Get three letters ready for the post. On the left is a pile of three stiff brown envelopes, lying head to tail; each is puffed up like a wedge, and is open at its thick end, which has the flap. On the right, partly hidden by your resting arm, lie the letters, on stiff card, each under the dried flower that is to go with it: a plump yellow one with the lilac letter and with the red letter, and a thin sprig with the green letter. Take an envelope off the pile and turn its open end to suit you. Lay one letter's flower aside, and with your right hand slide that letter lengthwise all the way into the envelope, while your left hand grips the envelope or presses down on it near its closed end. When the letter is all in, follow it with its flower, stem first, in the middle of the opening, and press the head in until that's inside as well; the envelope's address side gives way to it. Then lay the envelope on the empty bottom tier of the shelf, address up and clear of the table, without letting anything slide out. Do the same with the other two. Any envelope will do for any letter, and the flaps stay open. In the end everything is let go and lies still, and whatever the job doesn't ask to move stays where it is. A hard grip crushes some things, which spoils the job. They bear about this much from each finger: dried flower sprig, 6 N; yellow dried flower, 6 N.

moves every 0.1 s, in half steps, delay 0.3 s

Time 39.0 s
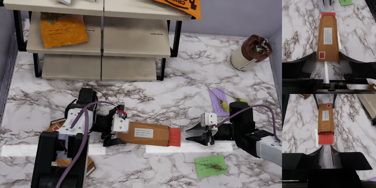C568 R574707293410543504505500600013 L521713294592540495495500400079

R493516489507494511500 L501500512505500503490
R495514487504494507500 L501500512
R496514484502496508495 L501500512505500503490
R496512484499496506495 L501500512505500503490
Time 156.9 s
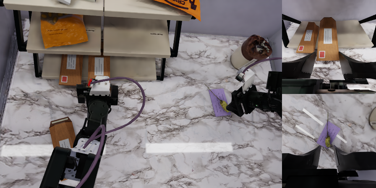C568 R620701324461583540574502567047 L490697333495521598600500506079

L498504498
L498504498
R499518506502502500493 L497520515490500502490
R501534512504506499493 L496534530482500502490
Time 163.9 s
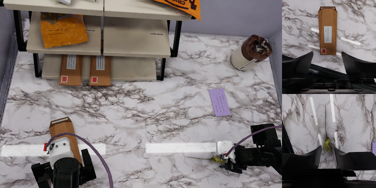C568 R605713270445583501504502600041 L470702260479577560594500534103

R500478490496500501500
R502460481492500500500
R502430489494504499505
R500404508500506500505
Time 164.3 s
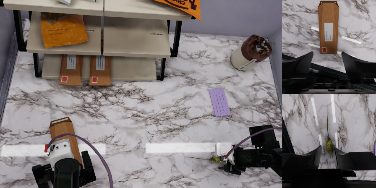C568 R604713269444583500503503600041 L470704259479578559594501534103

R504406544503526505508
R508422564502544508505
R523448591499572513512
R533458618499594515510
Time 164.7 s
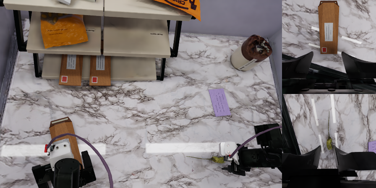C568 R604702271443582503504499600047 L470704259478578559594501534103

R538462641505602515515
R541466653509604514509
R544476650513602511512
R548482647514600509507
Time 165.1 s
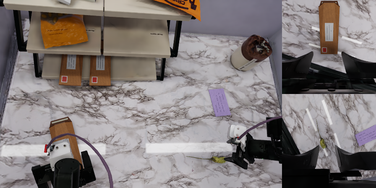C568 R606697282442578521536502593061 L470704259478578559594501534103

R551488644518598508511
R552494640518598506507
R555502635520598506512
R552506630519596504508
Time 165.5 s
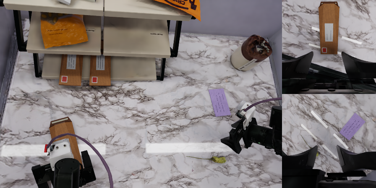C568 R610697299452576544571504571074 L470704259478578559594501534103

R540504612519580502509
R532502597518566500500
R528482578520546499500
R523468566520534499500
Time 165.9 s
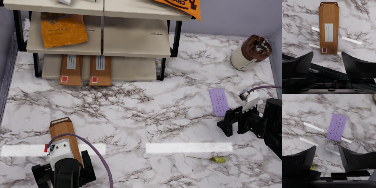C568 R615704311471575559592504540086 L470704260478578559594501534103

R523460554520524498500
R519462547518518498500
R518468541516516496500
R517470539516514496500
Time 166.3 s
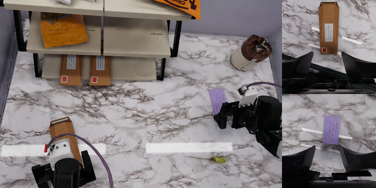C568 R616706315479574564596504528088 L470704260478578559594501534103

R514472536514512497500
R512482524510508498500
R507494511503506497500
R504502501
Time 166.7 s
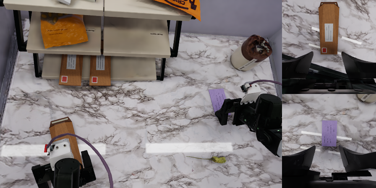C568 R618702319482571569597502523088 L470704260478578559594501534103

R502506498
R499504496
R497502497
R497502497
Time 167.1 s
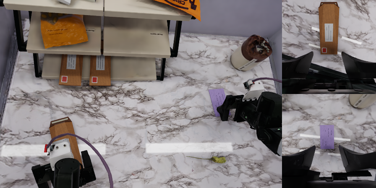C568 R619702321485569571598500520088 L470704260478578559594501534103

R497502497
R497502497
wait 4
R497514503502498502500 L500506518504502499500
R496526509507498503500 L500514537508502498500
R496526509506500501500 L500512537508502498500
R498540500502500502500 L500520529503502497500
R499542494 L501518520
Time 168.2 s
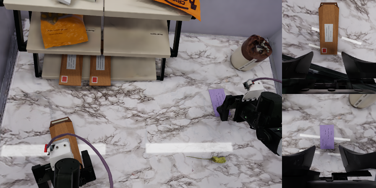C568 R619702322485569571598500520088 L470704261478577560594501534103

R498542492 L499522515504502499500
R500540492498500500500 L500520510502502500500
R500532492 L500516508
R500526492 L499514506500502500500
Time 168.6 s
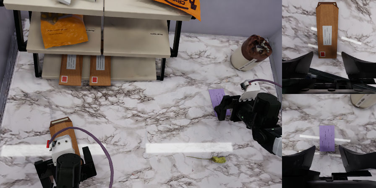C568 R618707322485568572598500521088 L470709263478577559594500534103

R502526489498500500500 L500516502
R501530487 L500516500498502498500
R501532487 L500516498
R501530487 L498512500
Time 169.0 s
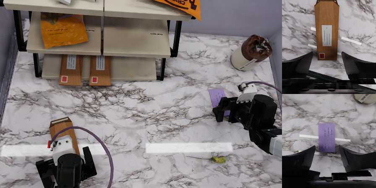C568 R618710322485568571598500521088 L470711263478577560594500534103

R501524487 L500508500
R502516489
R500512490
R500512490
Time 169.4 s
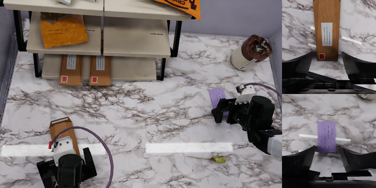C568 R618713322485569571598500521088 L470714263478578558594501534103

R500512490
R501506494
R501506496
R499506496
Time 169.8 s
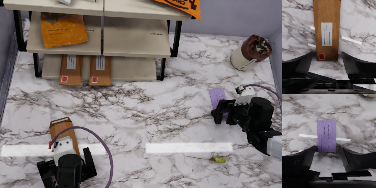C568 R618714321485569571598500521088 L470714263479578559594500534103

R501506496
R501506496
R501506496
R499506496
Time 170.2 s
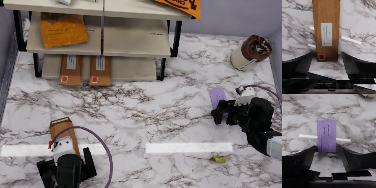C568 R618714321485568571598500521088 L470714263480578559594500533103

R501506496
R501506496
R501504496
R501504496
R501504496
R501504496
R501504496
R501504496
R501504496
R501504496
R501504496
R501504496
R501504496
R501504496496500499468 L500500500498498500464
R501504496496500499468 L500500500498498500464
R502504498498500498476 L498500500498498500475
R502504498498500498490 L498498502500498500488
R502504498498500498490 L500498500500500500488
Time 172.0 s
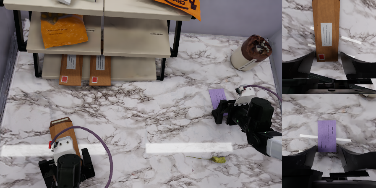C568 R618714321485568571598500521067 L470714263479578559594500533080

R502504498498500498490 L500498500500500500488
R502504498
R502504498
R502488491 L498482492498498502490
R503472487496500499490 L498466482495498503490
R495440485500490500490 L496432482499498506490
R486410485506482501490 L496398493508498508490
